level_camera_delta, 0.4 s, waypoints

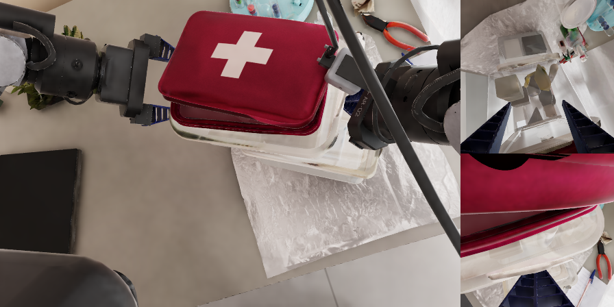R -5 646 246, -61 71 36, 49 -3 87, 0. L -246 644 296, 71 70 3, 18 -23 96, 75. Camera 867, -26 93 26, 96 27 0

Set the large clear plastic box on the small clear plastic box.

R542502492503507504500 L574502496499510496501
